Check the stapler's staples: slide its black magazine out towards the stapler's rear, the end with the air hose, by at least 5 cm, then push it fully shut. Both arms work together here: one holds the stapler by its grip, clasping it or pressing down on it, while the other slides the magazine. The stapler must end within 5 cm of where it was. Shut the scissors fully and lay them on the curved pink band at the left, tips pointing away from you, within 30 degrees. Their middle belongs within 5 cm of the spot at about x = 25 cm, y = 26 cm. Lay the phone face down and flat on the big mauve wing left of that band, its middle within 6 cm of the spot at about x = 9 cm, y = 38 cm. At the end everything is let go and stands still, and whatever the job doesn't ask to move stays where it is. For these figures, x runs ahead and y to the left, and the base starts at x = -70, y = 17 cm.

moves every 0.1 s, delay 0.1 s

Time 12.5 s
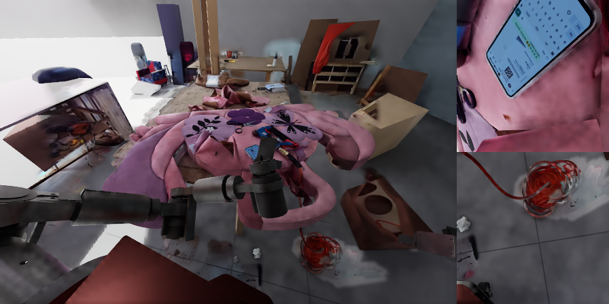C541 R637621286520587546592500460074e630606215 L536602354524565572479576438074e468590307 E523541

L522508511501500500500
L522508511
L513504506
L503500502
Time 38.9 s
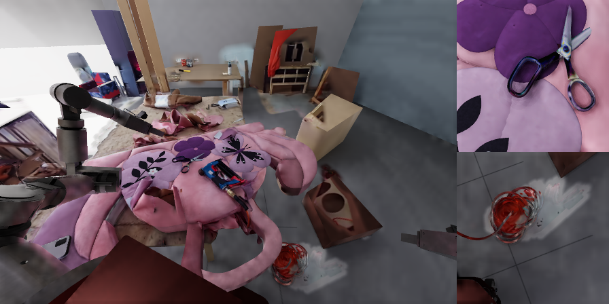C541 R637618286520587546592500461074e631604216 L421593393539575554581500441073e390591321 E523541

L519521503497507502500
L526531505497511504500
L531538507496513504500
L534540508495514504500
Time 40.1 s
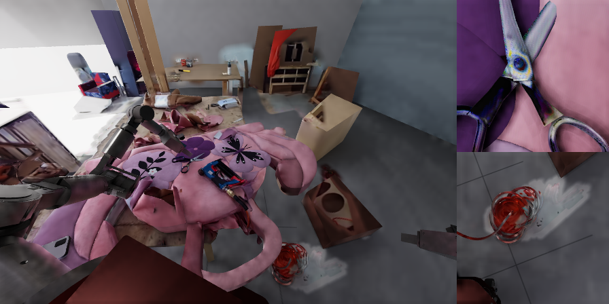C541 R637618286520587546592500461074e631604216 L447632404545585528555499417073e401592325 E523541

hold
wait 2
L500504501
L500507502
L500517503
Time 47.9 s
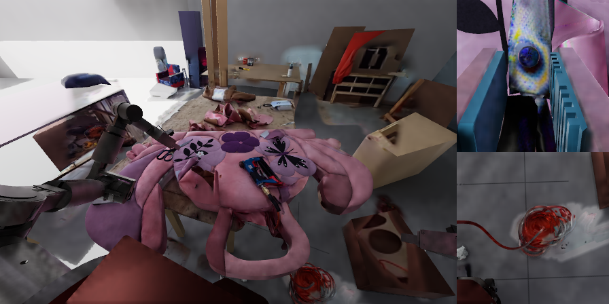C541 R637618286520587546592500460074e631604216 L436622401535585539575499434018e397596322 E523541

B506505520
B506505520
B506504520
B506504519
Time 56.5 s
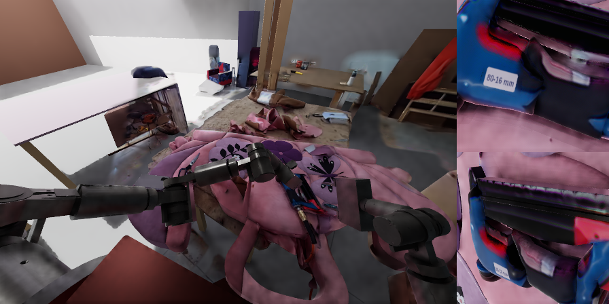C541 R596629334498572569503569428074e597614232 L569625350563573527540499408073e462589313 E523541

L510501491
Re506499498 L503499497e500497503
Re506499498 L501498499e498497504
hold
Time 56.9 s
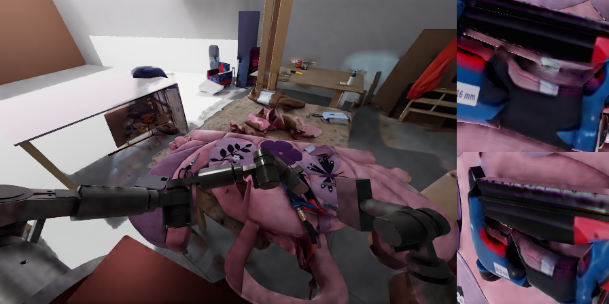C541 R596629334497573569502569428074e598614232 L573627346563573526538500408073e464589312 E523541

hold
hold
hold
R497504510501500500485 L502509499502500496474
R493509519502500500485 L503519498503500492474
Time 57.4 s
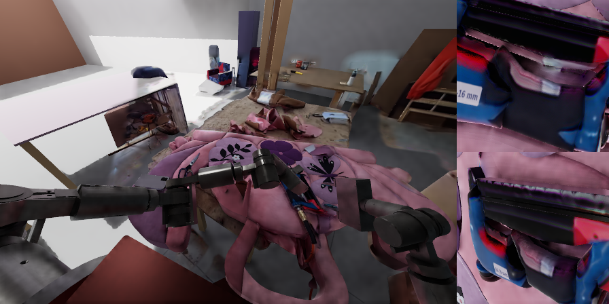C541 R596630336498572570502570428066e598614232 L574626346566570527538500407058e463591311 E523541

R491511521501500500478 L502525498503500492463
R491510521501500500482 L503524498504500492470
R492509522502500500477 L503522497503500493473
R492509522502500500482 L502522498502500494482
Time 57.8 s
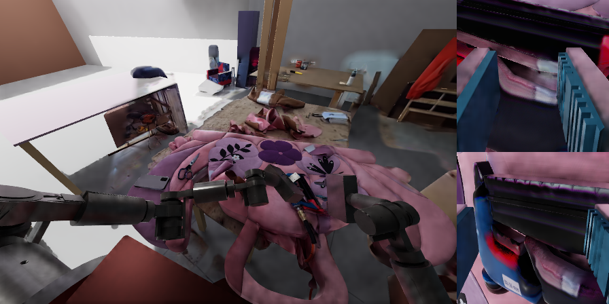C541 R593635345498570571502571430036e596612235 L575637346574561530538500407011e458601308 E523541

R491509522502500500478e502492509 L501518499501500496490
R491510521501500500483e504491509 L500515499501500499496
R494511520501500500484 L500511500
R494512519501500500489 L500509500
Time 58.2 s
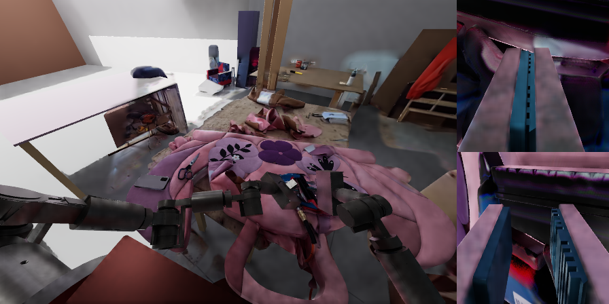C541 R590639354498569572502572431008e596610238 L576643346576557531538500407000e456605305 E523541

R495512511501500500493 L500505499
R498513503 L500502499
R500513500e506501497
R500511500e508499498
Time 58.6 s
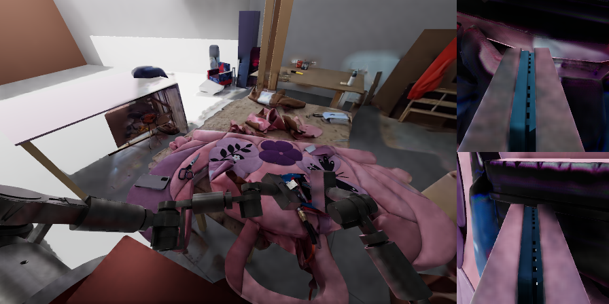C541 R588643357498568573502573432000e594609239 L576643345576557531538500407000e456605304 E523541

R501505492
R502501483
R503503479
R502503480
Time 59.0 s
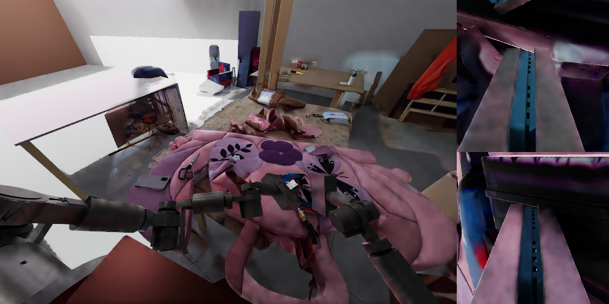C541 R588644353497567574503575433000e597612235 L576643345576557531538500407000e456605304 E523541

R503503480
R503503479
R502503479
R502503479
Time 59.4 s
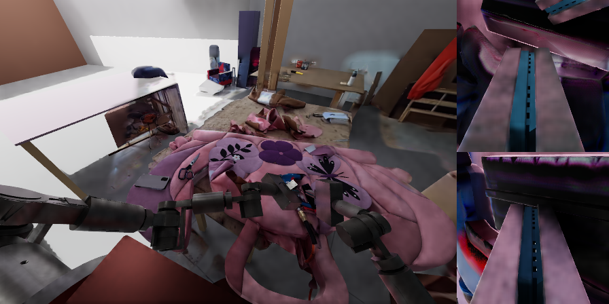C541 R589644346497566575502575434000e598615229 L576643345576557531538500407000e456605304 E523541

R502502487
R501503495
R500502498
R500502498
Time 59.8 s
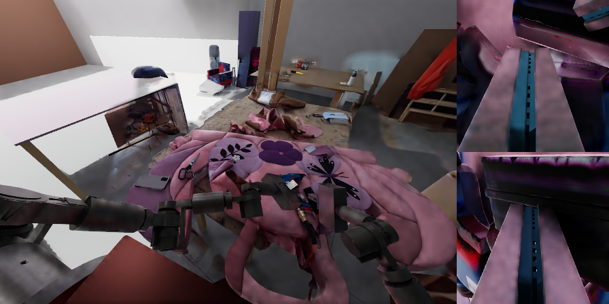C541 R589644342497566575502575434000e599617226 L576643345576557531538500407000e456605304 E523541

R500502499
R500502499
R500502498
R500502498
R500502499
R500502499
R501502498
R501502499
R500502499
R499502506
R499502514
R498501518
R498500518
R498500518
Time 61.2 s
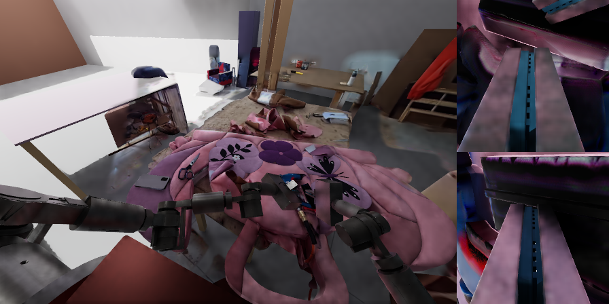C541 R589644349497567575502575433000e598614232 L576643345576557531538500407000e456605304 E523541

R498500518
R499500515
R499501513
R499501510
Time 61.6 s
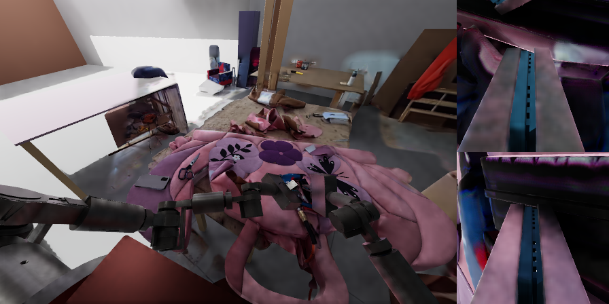C541 R588644356497567574502574433000e597610237 L576643345576557531538500407000e456605304 E523541

R499500508
R500498506e506492506
R500495505e508492506
R500494506
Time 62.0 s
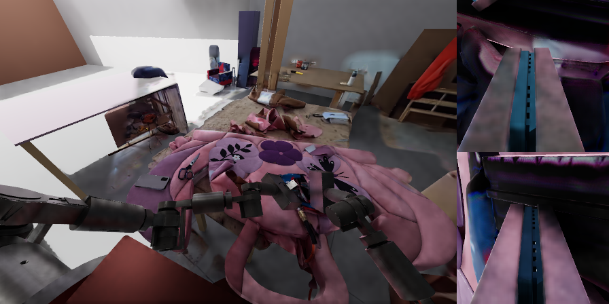C541 R588644358497568574502574433000e597608240 L576643345576557531538500407000e456605304 E523541

R500493506
R500495504
R500498501
hold
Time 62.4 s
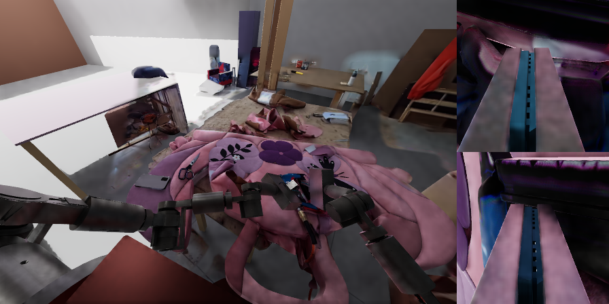C541 R588643360498568573502573432000e598606242 L576643345576557531538500407000e456605304 E523541

hold
R500487498500500500514 L499488500500500500514
R501474496500500500506 L499476500500500500505
R507476484499500500511 L493469499499501502509
R512482472499500500512 L487465497498501504511
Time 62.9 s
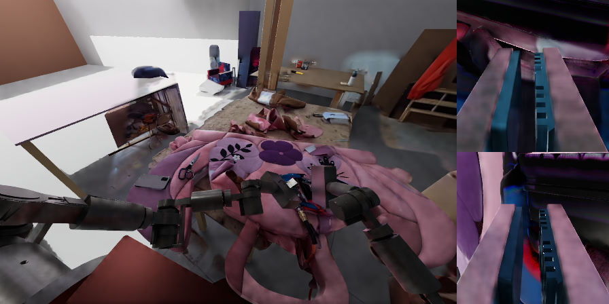C541 R588634357497568573503573432013e600606241 L574637344575559530537499407011e455603307 E523541

R514486466498500500523 L479466495497500506532
R514488465498500500517 L474467494497500508527
R515488465498500500522 L473469495497500508531
R515488464498501500517 L475470495498500507523e502487510
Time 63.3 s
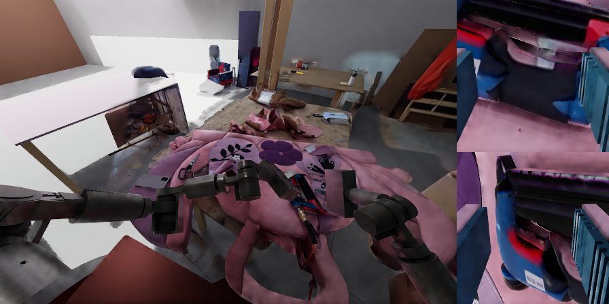C541 R594629343497570571502572430047e606609235 L564624342568569527538499407059e454598313 E523541

R514488466498501500522 L483478496499500504515e503491505
R513489467498500500516 L490486498499500503508
R510492476499500500511 L496493499
R507495485499500499506 L500496500
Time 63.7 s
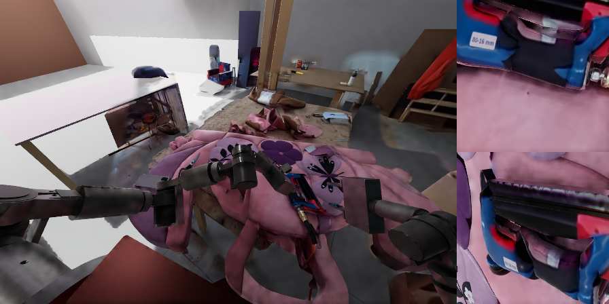C541 R599624330497571570502570429072e611611229 L558618341563573526538500407074e454595315 E523541

R503498493 L501498500
R501499498
hold
hold
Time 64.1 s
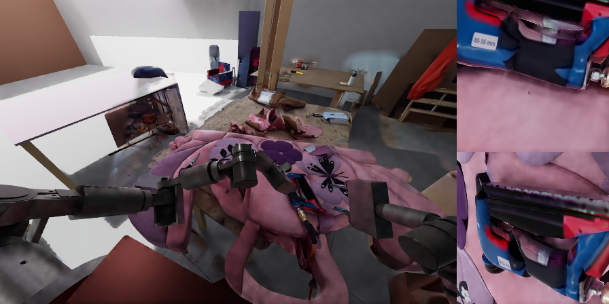C541 R599624328498572569502569428074e612611228 L558618341563573526538500407074e455595315 E523541

hold
hold
hold
hold
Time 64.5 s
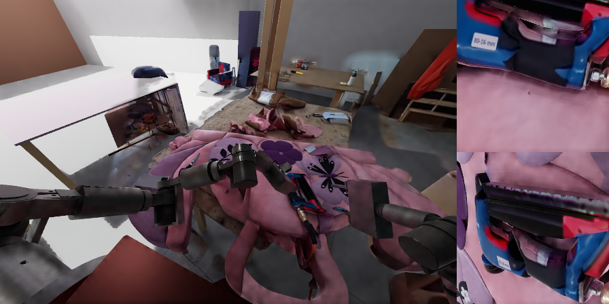C541 R599624328498572569502569428074e612611228 L558618341564573526538500407074e455595315 E523541

hold
hold
hold
hold
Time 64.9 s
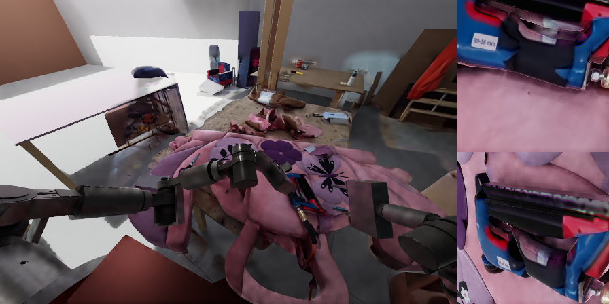C541 R599624328498572569502569428074e612611228 L558618341564573526538500407074e455595316 E523541

hold
hold
hold
hold
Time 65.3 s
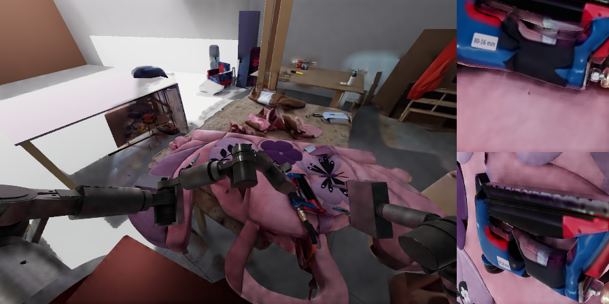C541 R599624328498572569502569428074e612611228 L558618341564573526538500407074e455595316 E523541

done
